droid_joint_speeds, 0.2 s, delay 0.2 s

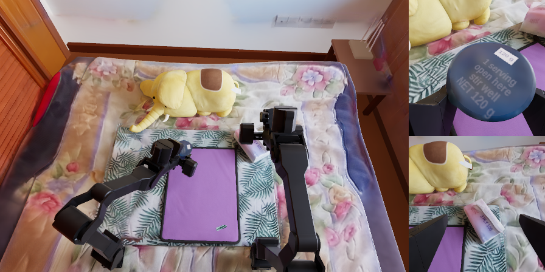R joints 0 71 74 -43 -1 1, 360 -249 290, 76 1 -64, 0 -100 -2, 86. L joints -30 93 42 14 0 1, 370 34 95, 70 -41 -59, -51 -86 -1, 54. Camera -94 -50 954, 54 0 -84, 1 -100 1

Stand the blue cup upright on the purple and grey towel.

[0.00, 0.00, 0.00, 0.00, 0.00, 0.00, 0.00, -0.17, 0.37, -0.06, 0.40, -0.07, -0.05, 0.44]
